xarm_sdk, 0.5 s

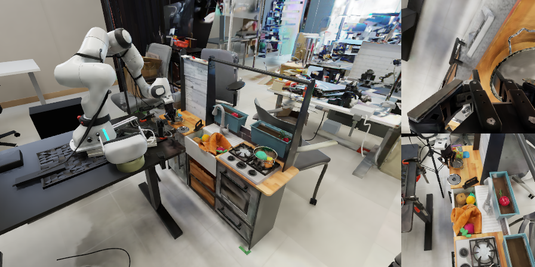R 523 211 140, 7 -20 -98, 88 48 -4, 26. Camera -124 -1055 890, 50 69 -52, 81 -59 0
arm.set_servo_cartesian([523.3, 210.9, 139.7, -177.8, 12.2, 119.1])
arm.set_gripper_position(245)

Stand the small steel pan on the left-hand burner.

arm.set_servo_cartesian([530.0, 211.9, 134.2, -179.5, 12.0, 118.1])
arm.set_gripper_position(249)
